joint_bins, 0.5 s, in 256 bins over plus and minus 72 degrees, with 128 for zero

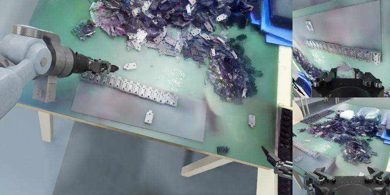R joints -117 71 69 135 25 -28 -31, 300 -331 167, 79 22 -58, 27 -96 0, 103. L joints 10 -45 43 -80 89 -36 -10, 542 57 48, 26 -70 -66, 46 70 -55, 36. Camera 152 201 864, 33 -26 -90, -9 -96 25

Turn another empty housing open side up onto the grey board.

128 128 128 128 128 128 128 255 137 128 117 114 52 141 194 0
